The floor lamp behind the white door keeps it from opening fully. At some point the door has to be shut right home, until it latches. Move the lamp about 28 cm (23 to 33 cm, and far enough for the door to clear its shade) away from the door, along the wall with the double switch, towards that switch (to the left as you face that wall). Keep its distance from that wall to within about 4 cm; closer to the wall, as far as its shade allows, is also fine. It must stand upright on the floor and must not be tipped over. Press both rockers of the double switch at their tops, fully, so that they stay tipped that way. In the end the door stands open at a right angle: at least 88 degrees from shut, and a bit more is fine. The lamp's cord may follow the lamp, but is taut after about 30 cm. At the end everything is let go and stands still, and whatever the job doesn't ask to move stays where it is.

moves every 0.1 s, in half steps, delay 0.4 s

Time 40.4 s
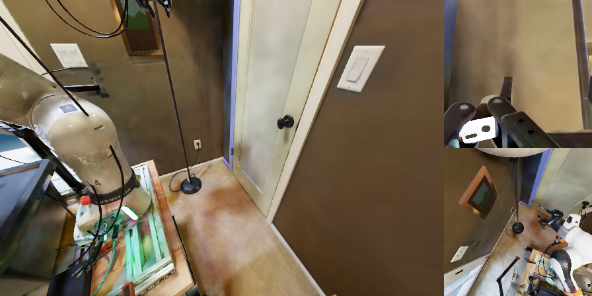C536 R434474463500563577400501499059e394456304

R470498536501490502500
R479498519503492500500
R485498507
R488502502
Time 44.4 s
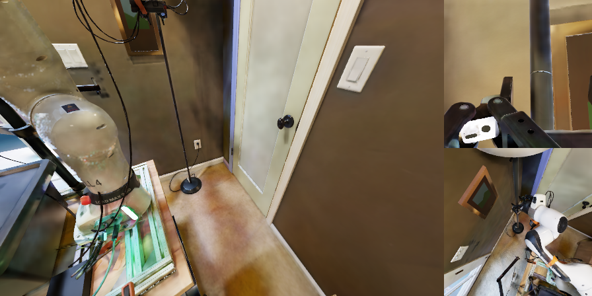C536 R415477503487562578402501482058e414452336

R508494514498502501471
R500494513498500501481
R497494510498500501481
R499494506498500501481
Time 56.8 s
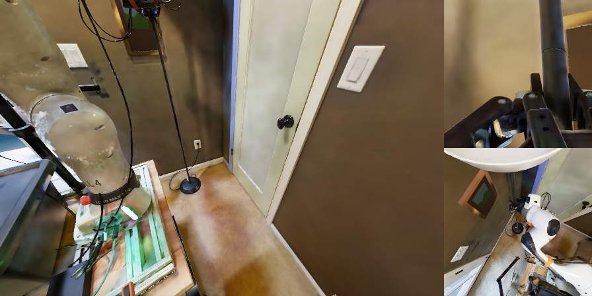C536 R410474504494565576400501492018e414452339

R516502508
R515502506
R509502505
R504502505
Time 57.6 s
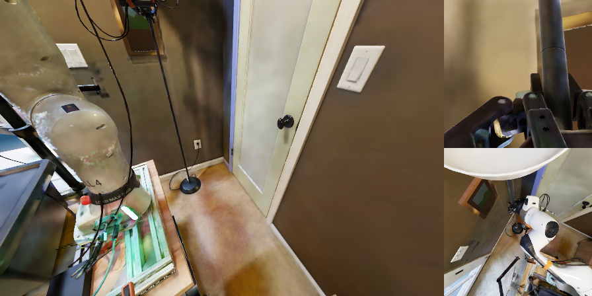C536 R408474504494566575400501491018e414452338

R522510511504502502490
R536514517507504502490
R543518519508504504490
R546520520510504503490
R537522514508504504490
R525522509507502502490
R510522503
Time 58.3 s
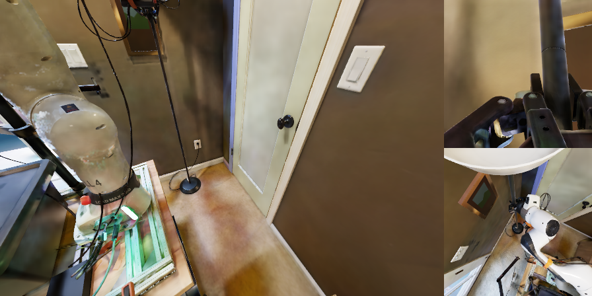C536 R410474505495565576400501492018e415452339

R503522498
R502522496501500502540
R502522496501500502540
R502522496501500502540
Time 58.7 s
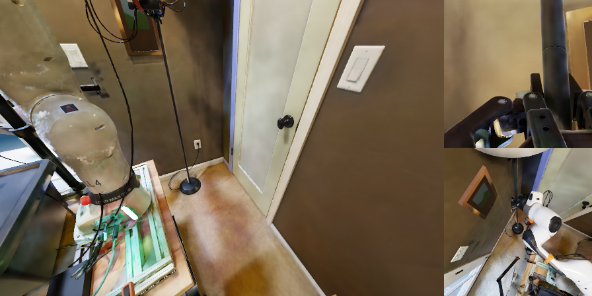C536 R416474507496562578400500495018e416452341

R503552490494498502540
R503570490490498503533
R504566492490500500524
R502550493493500501515
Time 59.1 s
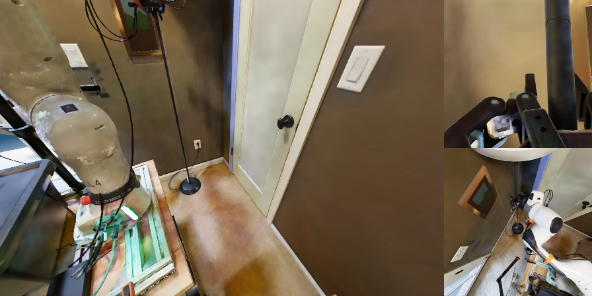C536 R416469508496558581400501495030e416452341

R499528496496500501506
R498512497
hold
R499494498
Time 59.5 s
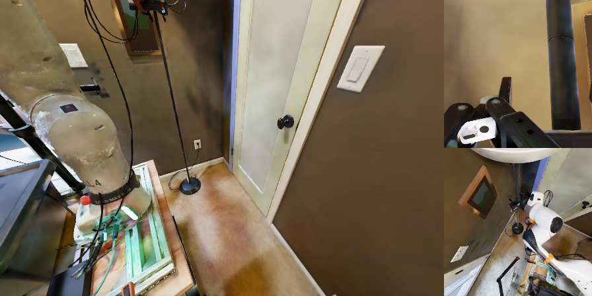C536 R416474508495560580400500494065e416452340

R499494498
R500494500
hold
hold
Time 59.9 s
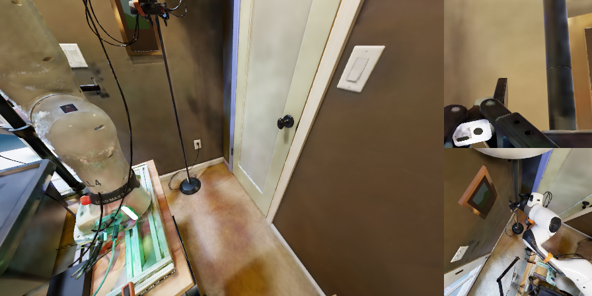C536 R416477507495562579400499494067e416452340

hold
hold
hold
hold
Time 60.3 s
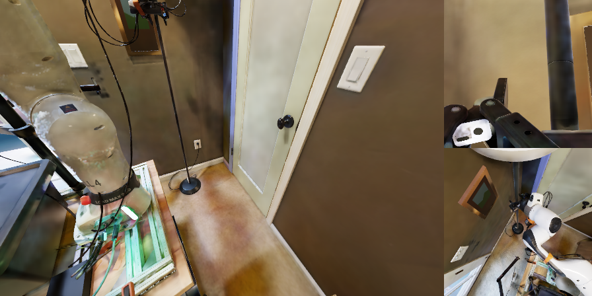C536 R416477507495561579400499494067e416452340

R499498498
R498496497
R495492494
R494490489
R493488488499500498500
R493490485
R494496487496500498460
R497502490496500498460
R498506491494500499460
R499508493494500499460
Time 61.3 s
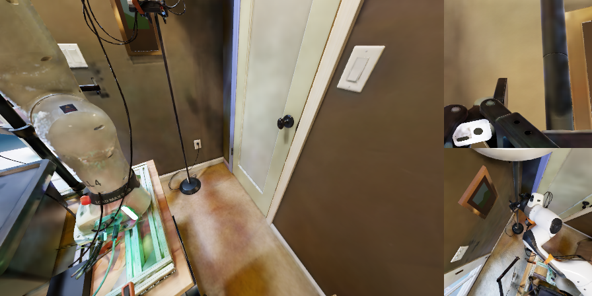C536 R415475506495560580400499494067e415452339

R499508493494500499460
R499506493494500499463
R501504494497500500473
R498502494497500500482
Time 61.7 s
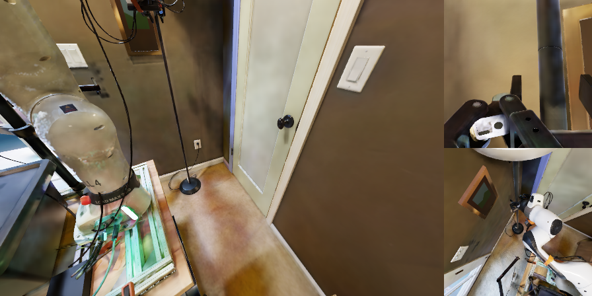C536 R415474506495560580400500494041e415452339

R495502497497500500482
R495502497497500500482
R496502498
R496502498
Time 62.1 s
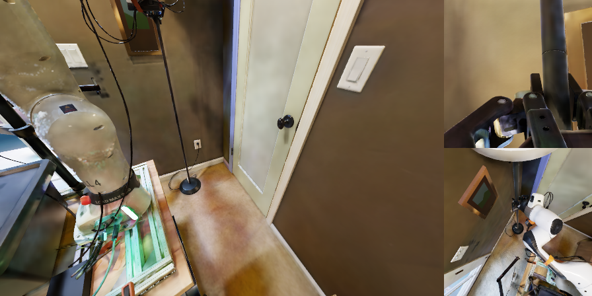C536 R416474505496561579400500494018e415452338

hold
hold
R498488501
R498472501
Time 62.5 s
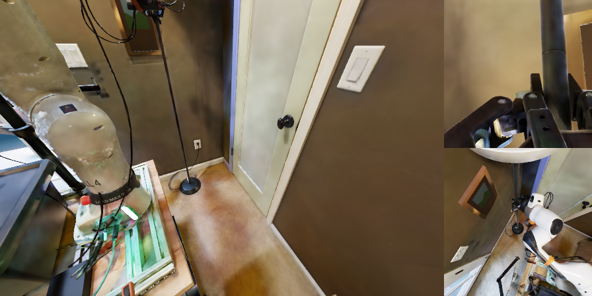C536 R415474505496562578400500494018e414452338

R500472503
R501472504
R502472506506502501490
R503472508506502501490
R503472508507502499490
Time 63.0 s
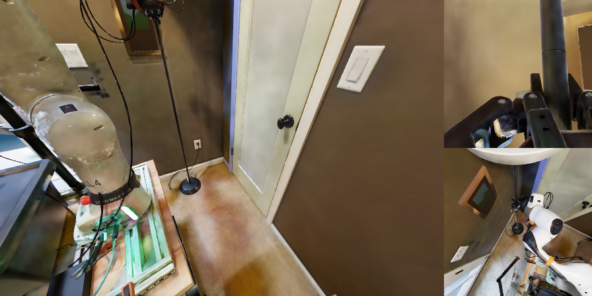C536 R415474504495564577400500494018e414452338

R503472508507502499490
R503472508508502501490
R503472508508500501490
R503472508508500501490
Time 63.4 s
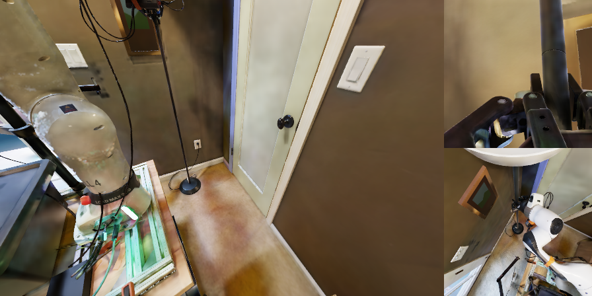C536 R414474504495564577400500494018e414452338

R503472508508500501490
R503472508508500501490
R503472508508500501490
R502472509508500501490
R501472507506500501490
R499472506506500501490
R498472504
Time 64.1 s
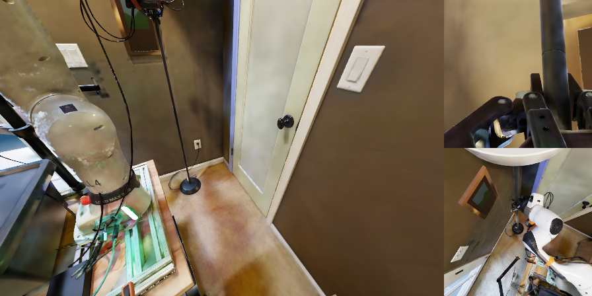C536 R415474504496564577400500494018e414452338

R493468501
R489464499
R481460495
R478456492
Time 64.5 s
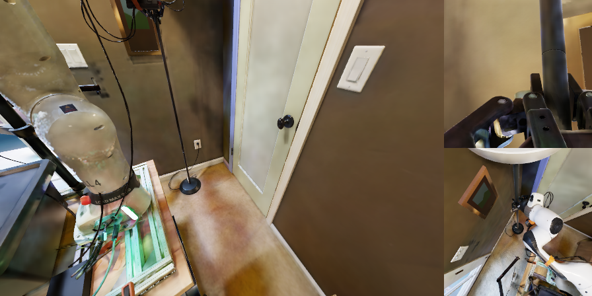C536 R415474505496564577400500494018e415452339

R473454488
R471450482
R467446478506504501490
R462444471504504499490
R458442467504504499490
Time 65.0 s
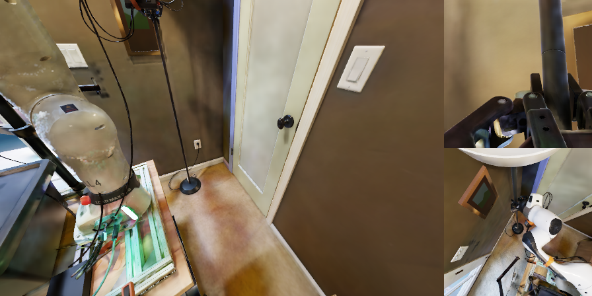C536 R413474505495564577400500493018e414452339

R455442462504506499490
R451444457503506498490
R448446454503508498490
R443450451503508498490
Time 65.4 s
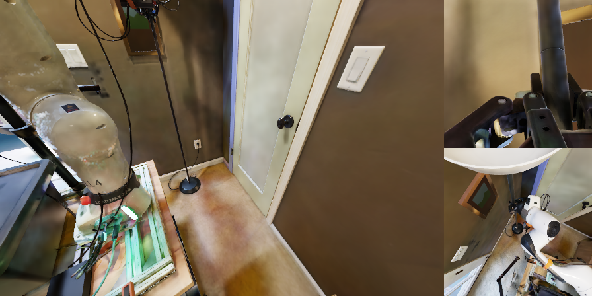C536 R408473504493563577400499492018e414452338

R443452448503508498490
R442454446503508498490
R442456446503508498490
R444456445502508496490
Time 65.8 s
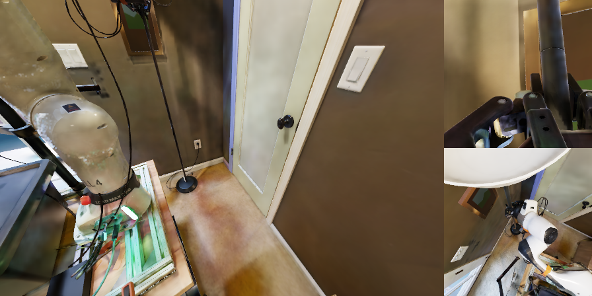C536 R400469501492563578400499491018e411452335

R445456447502508496490
R448456447503510495490
R500500500500500500490
R500500500500500500490
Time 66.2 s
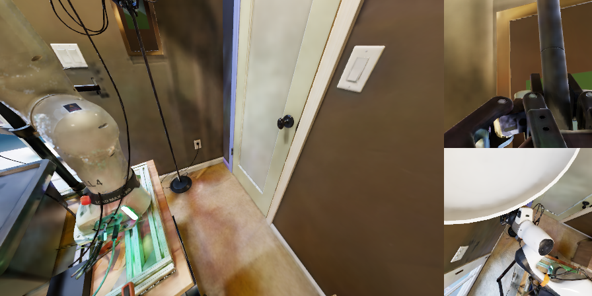C536 R388467496491563577400498490018e408451332

R523500510
R536496513
R541498513
R534498511
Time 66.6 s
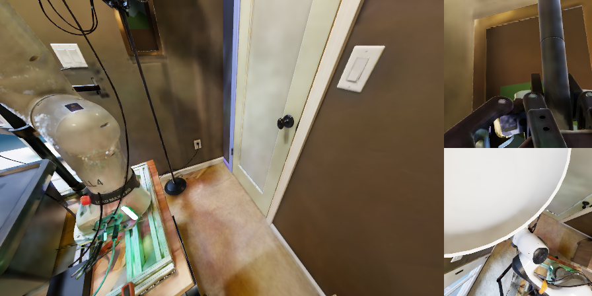C536 R380468493490564576401497489018e406451330

R525498509
R518498506
R512498503
R509502505
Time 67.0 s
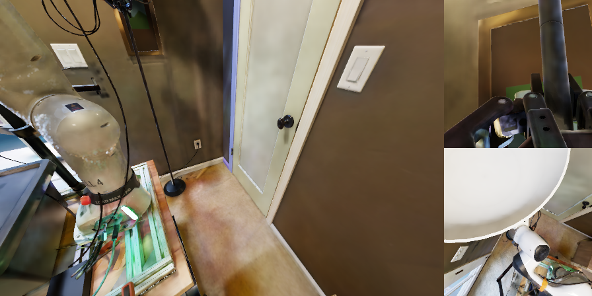C536 R383469494490564576401496490018e407451331

R506508508502500496490
R498520517503502495490
R490534526505504493490
R485544530504508492490
R485554530502510493490
R495558522498508494490
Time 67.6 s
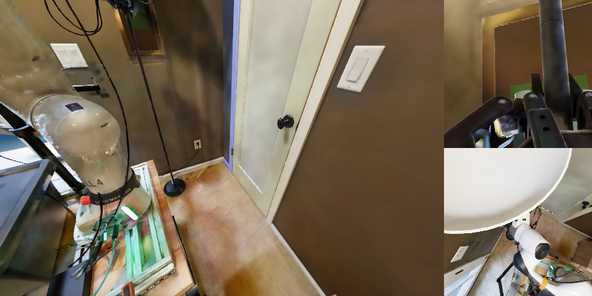C536 R384469496490563577401497490018e408451332

R504562518493508495490
R514562512491506495490
R519562505489506496490
R521562501489506496540
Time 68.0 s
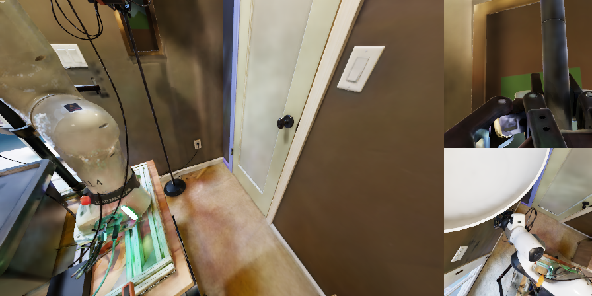C536 R379468499492559581400499491018e408452334

R520562499489506496540
R519562498489506496540
R521586494482506494540
R519594492481504495533
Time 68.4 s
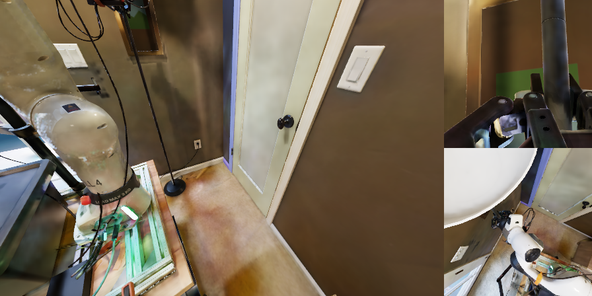C536 R378468501493557582400499492018e409452336

R511582491482502497524
R501556492488502497515
R497528492493500498506
R497506492
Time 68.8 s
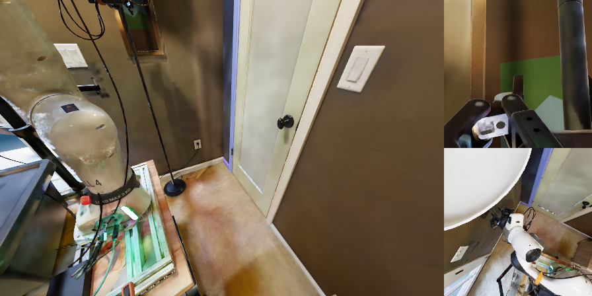C536 R380467502494556583400500493048e409452337

R499496496
R500494497
R500492497
R500494497
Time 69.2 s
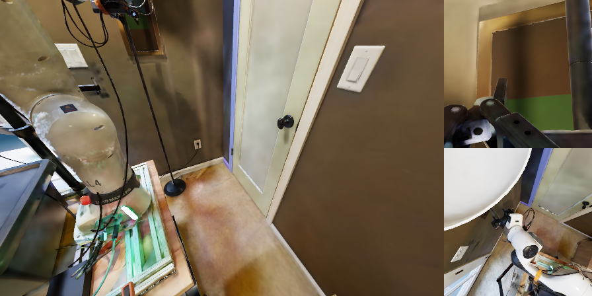C536 R380477501496561579400501494067e410452337

R500494497
R502496499
hold
hold
hold
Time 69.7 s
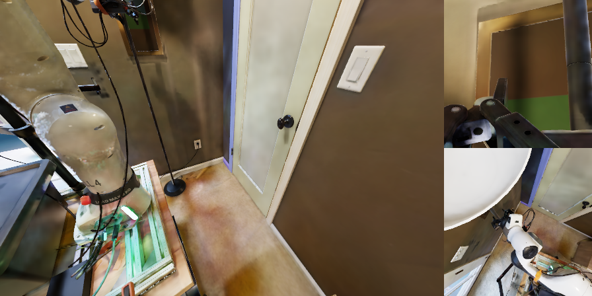C536 R380476501496561579400501494067e409452337

hold
hold
hold
hold
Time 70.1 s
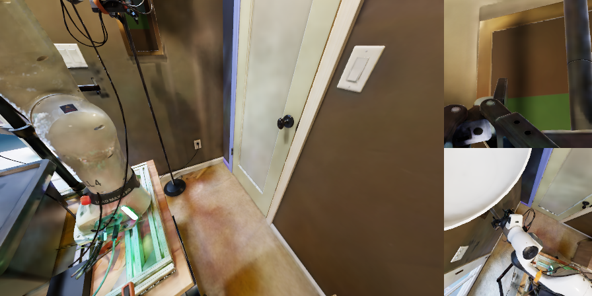C536 R381476501496561579400501494067e409452337

R493498498
R488496497
R479494496
R471492492498500501500
R469492494
R472492497
R482494499500502503460
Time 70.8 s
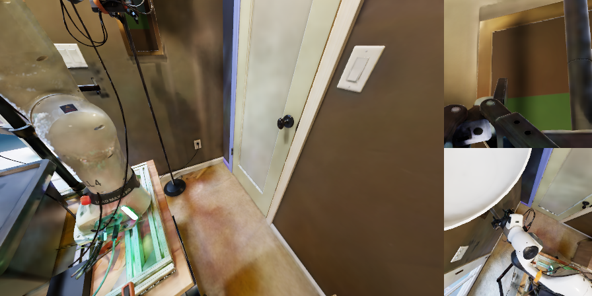C536 R380476501496561579400501494067e409452337

R488496502500502503460
R494498502500502503460
R494498502500502503460
R494498502500502503460
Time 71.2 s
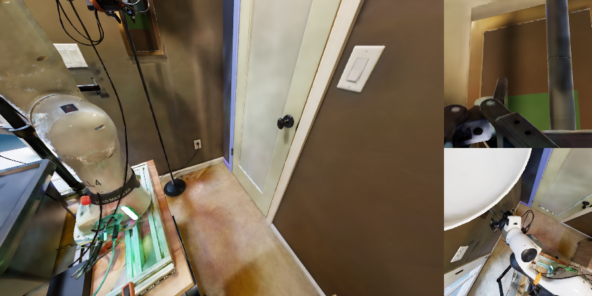C536 R377475500495562578400501493066e409452336

R494498502500502503463
R492498503501502502473
R495500504501502502482
R497500505501502502482
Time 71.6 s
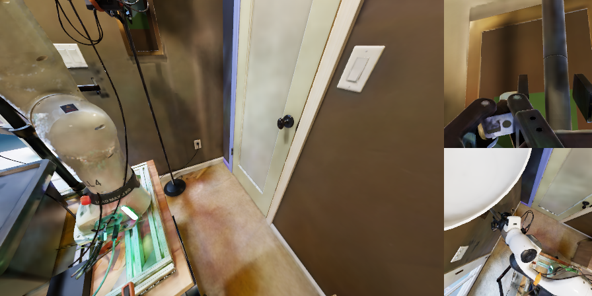C536 R377475499495562578400501493032e409452336

R495500504501500502482
R495500504
R495500504
R495500504
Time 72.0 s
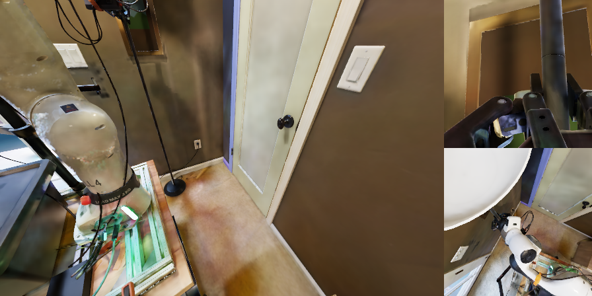C536 R376475499495562578400500494018e409452336

R495500504
R495484504
R497470502
R497470502
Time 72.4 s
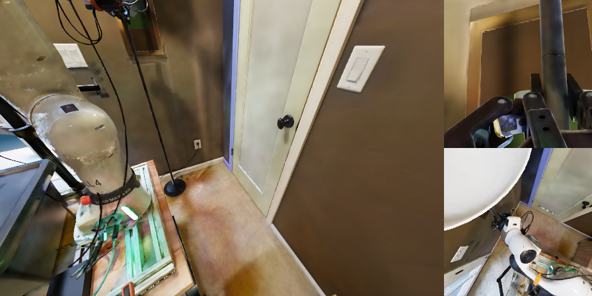C536 R376475499496562578400500494018e409452336

R497470502
R497470502
R497470502
R497470502
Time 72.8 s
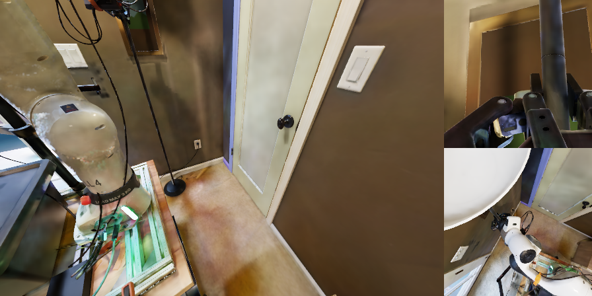C536 R376475499496563578400500495018e409452337

R497470502
R497470502
R497470502
R497470502506498501490
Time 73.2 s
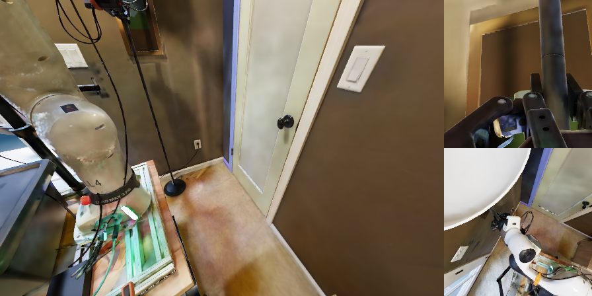C536 R376475499496564577400500495018e409452337

R497470502506498501490
R497470502506498501490
R497470502506498501490
R498470504506498501490
R496466501507500499490
R492462496507500499490
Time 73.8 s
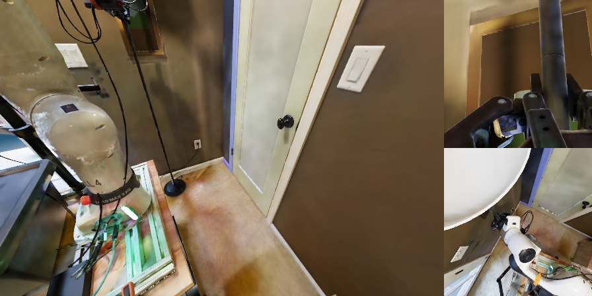C536 R376475499496564577400500495018e409452337

R487458493507500499490
R484454490507500499490
R482452484507502499490
R482450481507502499490
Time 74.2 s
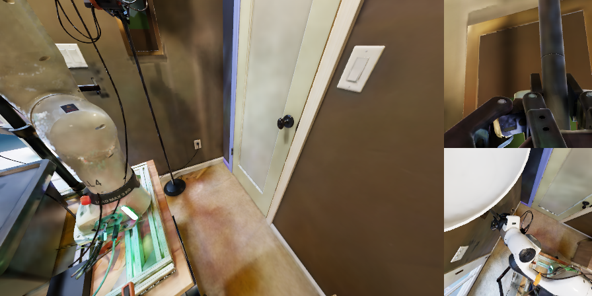C536 R375475499495564577400499494018e409452337

R500500500500500500490
R500500500
R512504508
R512504508
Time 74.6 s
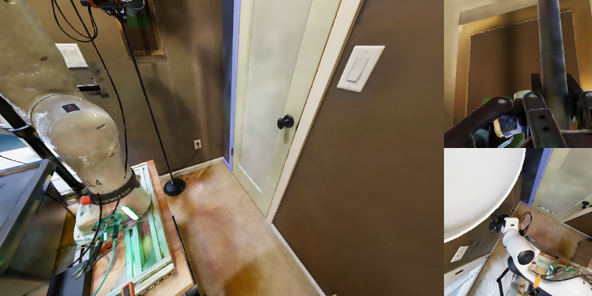C536 R372474498493564576400499492018e409452337

R517506509
R522510511503502500490
R531516514504504499490
R540520514507504499490
R544522516509506498490
R542526515509506498490
R537526511508506497490
R532528508505504496490
